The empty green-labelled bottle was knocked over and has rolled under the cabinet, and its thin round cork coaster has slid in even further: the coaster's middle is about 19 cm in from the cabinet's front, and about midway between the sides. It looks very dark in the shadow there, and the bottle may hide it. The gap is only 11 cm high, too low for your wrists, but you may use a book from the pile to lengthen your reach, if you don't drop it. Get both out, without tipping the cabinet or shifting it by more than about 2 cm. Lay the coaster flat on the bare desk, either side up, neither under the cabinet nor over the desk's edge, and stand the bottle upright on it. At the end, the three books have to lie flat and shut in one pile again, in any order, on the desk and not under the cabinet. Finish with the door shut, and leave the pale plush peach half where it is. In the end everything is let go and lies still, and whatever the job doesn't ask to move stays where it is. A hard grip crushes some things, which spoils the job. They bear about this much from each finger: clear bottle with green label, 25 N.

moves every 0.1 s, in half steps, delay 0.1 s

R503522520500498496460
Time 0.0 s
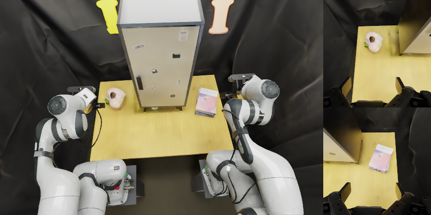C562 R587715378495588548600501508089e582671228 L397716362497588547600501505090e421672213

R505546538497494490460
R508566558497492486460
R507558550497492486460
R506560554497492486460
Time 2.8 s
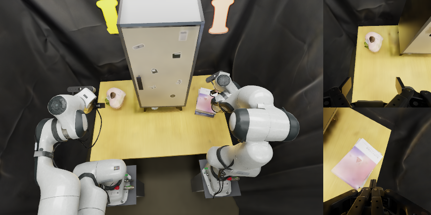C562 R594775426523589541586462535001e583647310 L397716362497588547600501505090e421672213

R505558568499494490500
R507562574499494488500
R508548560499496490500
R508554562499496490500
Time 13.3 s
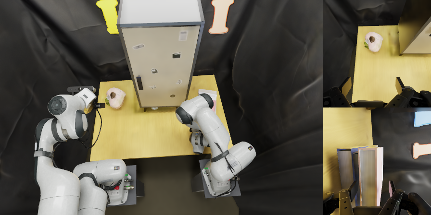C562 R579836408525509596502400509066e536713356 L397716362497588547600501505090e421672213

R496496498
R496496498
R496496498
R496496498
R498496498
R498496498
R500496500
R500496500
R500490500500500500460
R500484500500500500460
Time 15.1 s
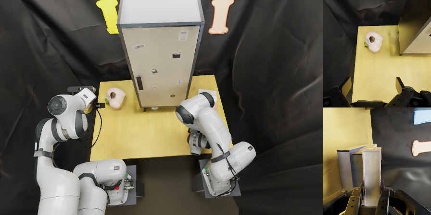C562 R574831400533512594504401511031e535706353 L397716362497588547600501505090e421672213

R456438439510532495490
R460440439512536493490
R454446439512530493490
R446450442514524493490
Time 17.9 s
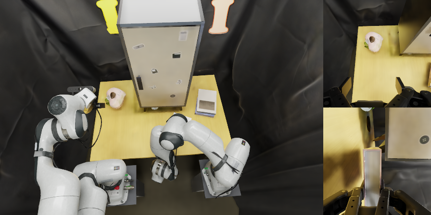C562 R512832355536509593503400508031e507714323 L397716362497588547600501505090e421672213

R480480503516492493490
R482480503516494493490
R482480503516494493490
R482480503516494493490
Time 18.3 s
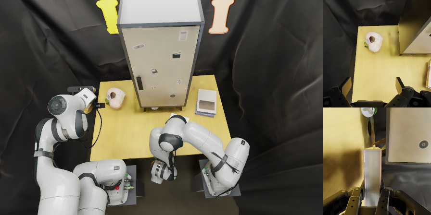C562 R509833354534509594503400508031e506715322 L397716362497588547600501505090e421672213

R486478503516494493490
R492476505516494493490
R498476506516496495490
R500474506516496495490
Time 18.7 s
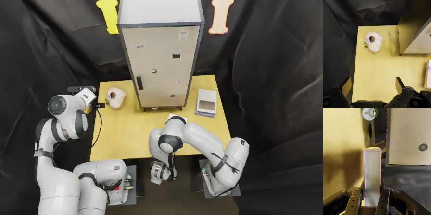C562 R507834354532508594503400508031e506716321 L397716362497588547600501505090e421672213

R502474506516498495490
R502474506516498495490
R502478504514498495490
R502486502510500497490
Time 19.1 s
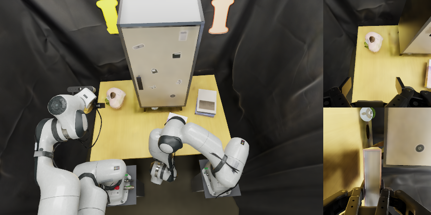C562 R507831355531504595501400504031e505717320 L397716362497588547600501505090e421672213

R502492500506500500490
R502496500
R504498500
R506498500
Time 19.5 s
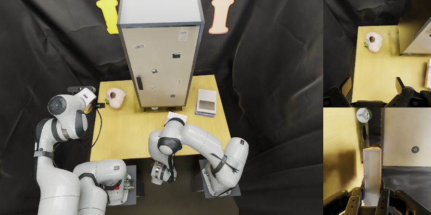C562 R507831355530501595500400501031e505718319 L397716362497588547600501505090e421672213

R506498500
R506498500
R506498498
R506498498
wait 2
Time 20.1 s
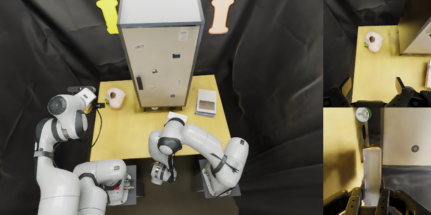C562 R507831355531501595500400501031e505718319 L397716362497588547600501505090e421672213

hold
hold
R502498474 L508528505494500506500
R505498450498498500490 L519556511489498515500
R505496425498494500490 L525582516483498521500
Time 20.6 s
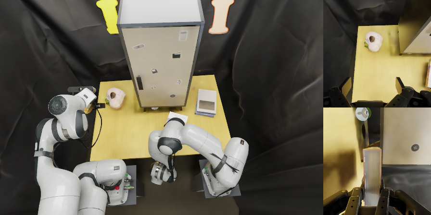C562 R508831353532501595501400501031e504718318 L398718362496589546600503504090e421671214

R501496432500492498490 L519570519485496519500
R503496428500492498490 L517574521485496521500
R505496427500492498490 L514576523484496523500
R509498421500494500490 L518584523484496525500
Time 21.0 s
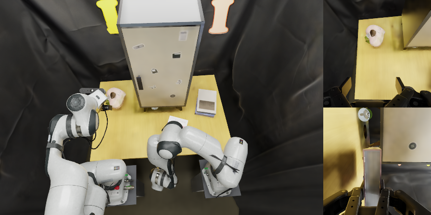C562 R508830343529502596500400502031e503718313 L402729364487591539599512504090e423667219

R508498437 L511568519485496521500
R510498435500494500490 L511572519485496521500
R509498431500494498490 L511574521486496523500
R511498421500494498490 L516584523484496525500
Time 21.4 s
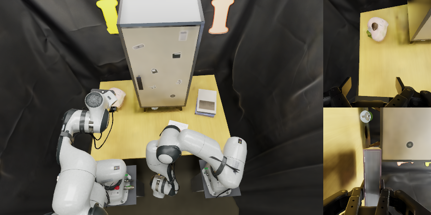C562 R509830331527502596501400502031e501719307 L406742366476592530597524503090e426659229

R508498435 L513568519487498519500
R507500431500494500490 L515572521485498519500
R507500429 L516574523485496521500
R509500421500496500490 L520580527484496523500
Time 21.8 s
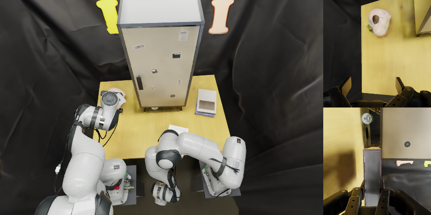C562 R510829323524502597501400502031e500720301 L408752367468592524595532502090e429654238

R506502435 L518562527485498519500
R505504431500496498490 L522566533485498517500
R505504427 L524570534487498517500
R509504419500498498490 L529580536487498519500
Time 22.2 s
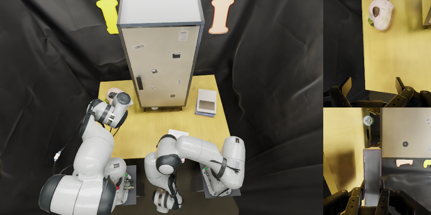C562 R511828313522503598501400503031e499721295 L411762369458589517591542500090e431649252

R507504433 L528566530489498515500
R505504429500498500490 L534570532491498511500
R507504427500498500490 L534572534493498511500
R509502419 L536578536493498513500
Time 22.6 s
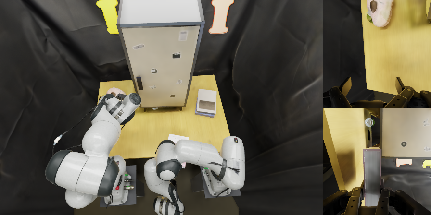C562 R512828303520503598501400503031e498723288 L416773372451586513587550498090e431646269

R507504433502498500490 L532564528493498511500
R505504456 L538568529495498508500
R504506478 L542570533499500508500
R505506492 L546576535501500508500
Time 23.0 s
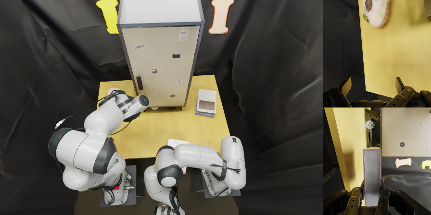C562 R512828295517503599501400503031e499724283 L421783376446583513583555497090e426646286

R506506498500506498490 L542564527
R506506498500506498490 L546566529502498502500
R506506498 L550566533506500502500
R506504498 L556570534510502503500
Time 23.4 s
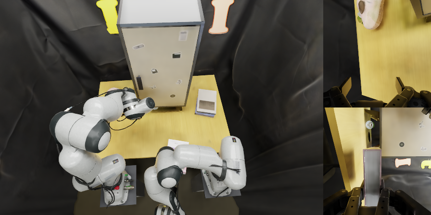C562 R512828295518502598501400502031e499725282 L427792379445582514583556497090e419649303

R506502498 L548556527508502503500
R504500496 L552558529512504501500
L554558534518506499500
L561560538524506498500
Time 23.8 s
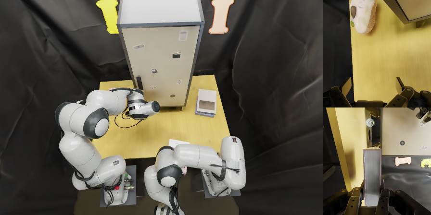C562 R513829294519503598500400503031e498726283 L435801383446582521583556499090e416655316

L550548529520504499500
L556548530524506496500
L561548536530508494500
L559546538530508492500
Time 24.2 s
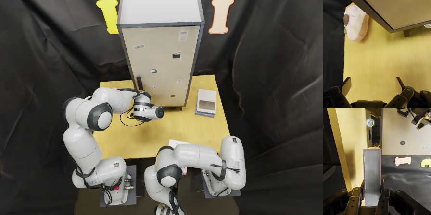C562 R513829294519503598500400503031e498726283 L443809387449580532585553502090e418661324

L569550537533508490500
L575552539537510487500
L564544534531508490500
L566546532533510488500
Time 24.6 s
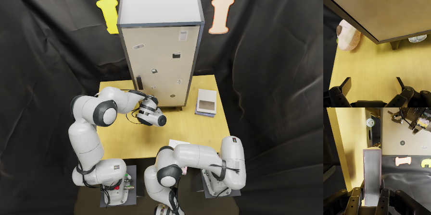C562 R513829294519503598500400503031e498726283 L453816391456576548588546506090e421666331

L569546537535510488500
L558538534531508490500
L563546536533510488500
L567550540539512485500
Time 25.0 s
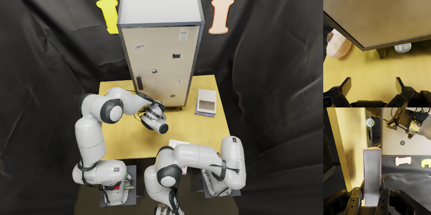C562 R513829294519503598500400503031e498726283 L462821395464570561592539509090e426673337

Re501490490 L554544534533508488500
Re501490490 L549556537535508488485
L547562545539512485485
R496500502 L537552540531510488486
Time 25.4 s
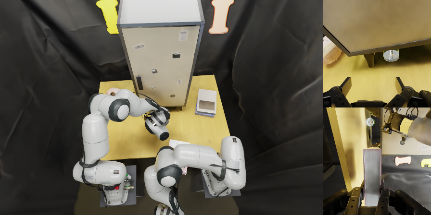C562 R513829294520502598500400502031e499726283 L469828401473559576595531510075e431682342

R494500502 L525562538529508488500
R494500500 L519560541531510488500
R496500500 L515556545531510486500
L511554537527508488500
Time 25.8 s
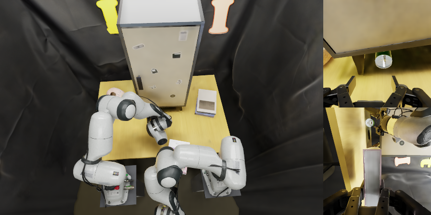C562 R513829294519502598501400502031e499726282 L471837407481548586597522510075e436695348

L510546531523508490500
L512536527522506493500e500570524
L514528523518506493500e491560521
L511522517514504493500
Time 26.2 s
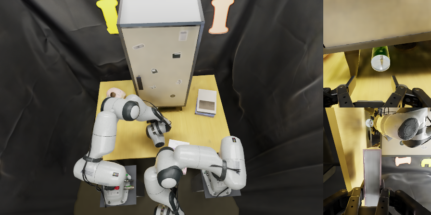C562 R513829294519503598501400502031e499725282 L472842410484541590598519509075e437703350

L507520516512504493500
L503516516512504493500
L503516514512504493500e479540513
L501516512510504495500e479540513
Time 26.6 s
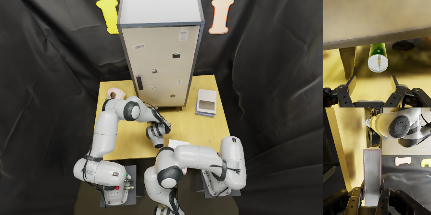C562 R513829294519502598501400502031e499725282 L472845413487536592598516507075e436709352

L501514508508502495500
L502510504
L506504502
L510498499
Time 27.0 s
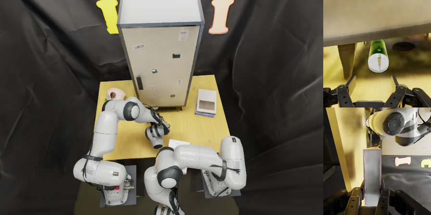C562 R513829294519502598500400502031e499725282 L471847414487535593598516508075e435712353

L510496499
L506498498
hold
L496502498
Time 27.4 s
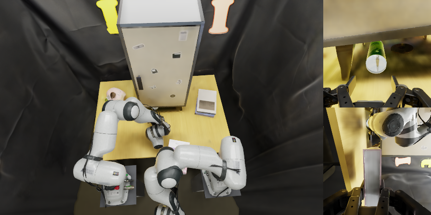C562 R513829294519502598500400502031e499725282 L473847414488533594599514507075e435712353

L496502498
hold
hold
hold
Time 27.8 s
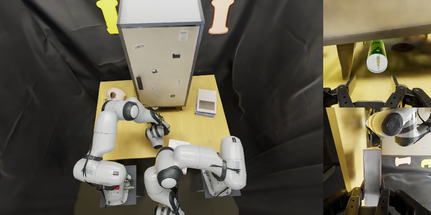C562 R513829295519503598500400503031e499725282 L472847415488533594599513508075e434713354

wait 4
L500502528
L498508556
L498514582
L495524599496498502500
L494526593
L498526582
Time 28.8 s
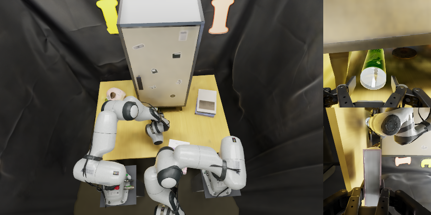C562 R513829295519503598500400503031e499725282 L472847425487533594599513509075e433714354

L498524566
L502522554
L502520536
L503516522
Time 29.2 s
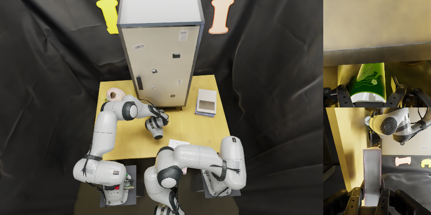C562 R513829294519503598500400503031e499725282 L471848434486533594599513510075e431717355

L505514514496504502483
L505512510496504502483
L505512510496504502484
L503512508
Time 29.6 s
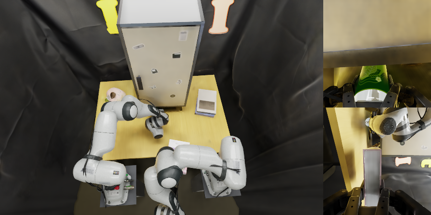C562 R513829294519503598500400503031e499725282 L471848434487533594599513509058e431717355

L503512508
L500510504
L500510502
L500510498
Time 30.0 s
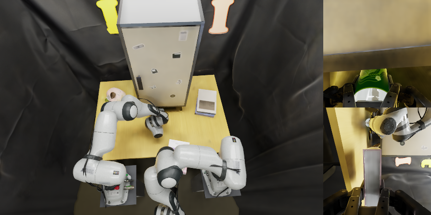C562 R513829294519503598500400503031e499725282 L472849435488534593599514508059e431717355

L500508498
L500508496
L502506472494498500500
L504504446488498499500
L506504417478496499500
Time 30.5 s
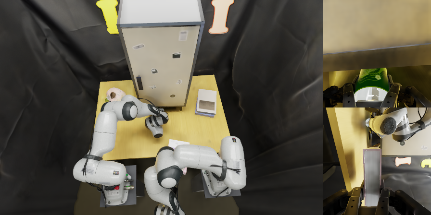C562 R513829295519503598500400503031e499725282 L472849434488535593599514507059e431717355

L507502389468494498500
L504500383464492496500
L501496374460492497500
L495490370458492497500
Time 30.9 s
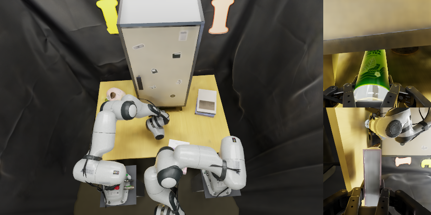C562 R513829295519503598500400503031e499725282 L475852422487549586599514507059e430713354

L490486380462492499500
L486480385458492499500
L482478387454490499500
L481474395448490498500
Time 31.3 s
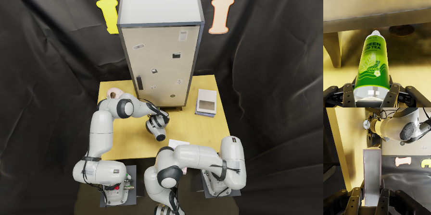C562 R513829295519503598500400503031e499725282 L476854408486567573599513507059e426707354

L477470403446490498500
L474468412446490498500
L472468418448490500500
L473466422450490499500
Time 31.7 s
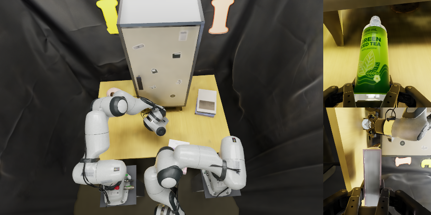C562 R513829295519503598500400503031e499725282 L475855396486586549599512507059e419702353

L477466423450490501500
L479464423450492501500
L479464425450492501500
L482466443466494502500
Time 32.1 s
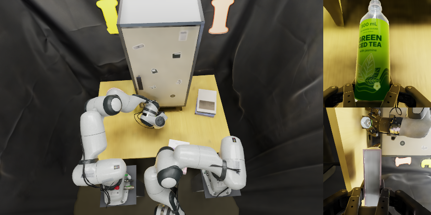C562 R513829295519503598500400503031e499725282 L474855388486595526599512507059e413701353

L480466445468494502500
L482470441468494502500
L486472439468494502500e481472489
L486474449476496504500e487474489
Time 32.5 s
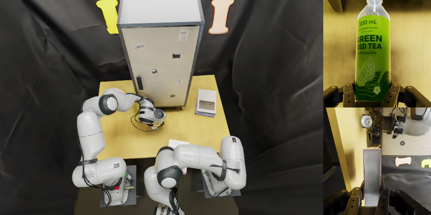C562 R513829295519503598500400503031e499725282 L473854384487599511599512508059e409700352

L487476451478496503500
L489476453480496503500
L489476451478496503500
L487478451478496503500
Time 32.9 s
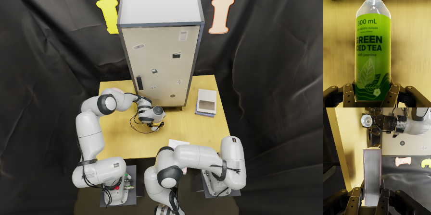C562 R513829295519503598500400503031e499725282 L473853381489599501599511508059e407700352

L485480449476496504500
L485482449476496506500
L487482455482498505500
L489482463486498507500
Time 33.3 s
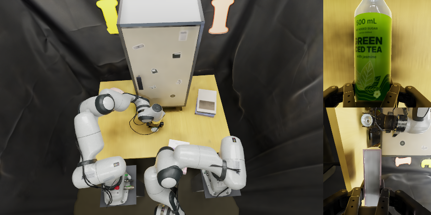C562 R513829295519503598500400503031e499725282 L472853378490599494599511508059e405701352

L492482466490500507500
L492480468493500509500
L492480470493500509500
L490480473493500509500
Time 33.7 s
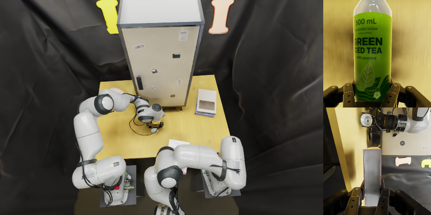C562 R513829295519503598500400503031e499725282 L473853377489599492599512508059e404701352

L490482475494500506500
L489486483
L487490489
L488490497
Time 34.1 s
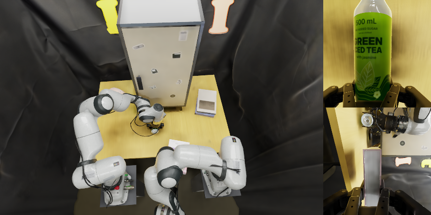C562 R513829295519503598500400503031e499725282 L472852374487599489599513508059e404701352

L490490503
L494492504
L498492504
L502496502
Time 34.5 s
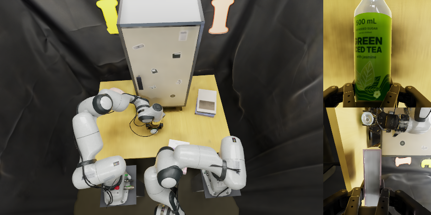C562 R513829295519503598500400503031e499725282 L471851374487599490599514508059e403700352

hold
L504502502
L504504502
L504504502
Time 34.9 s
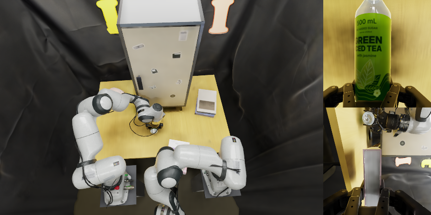C562 R513829295519503598500400503031e499725282 L471850374487599490599514508059e404699351

L504504502
L502504502
L500504502
L500504504
L498504504
L500504504
L500504504
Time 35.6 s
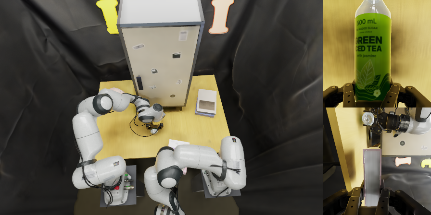C562 R513829295519503598500400503031e499725282 L471850374486599490599514508059e404699351

L502502504
L502502504
L504502502
hold
